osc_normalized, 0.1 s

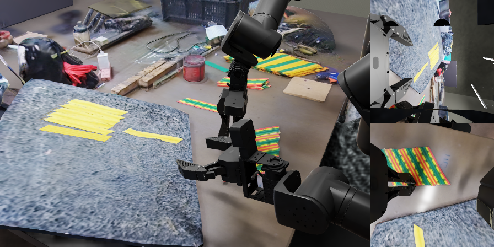R 357 29 27, -1 0 -100, 94 34 -1, 9. L 372 245 135, 95 -12 -28, -13 -99 -3, 108. Camera 6 847 701, 44 -70 -56, -85 -53 0

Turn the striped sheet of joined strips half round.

[-0.033, 0.026, 0.002, -0.008, -0.007, 0.122, 1.00, 0.000, 0.000, 0.000, 0.000, 0.000, 0.000, -1.00]
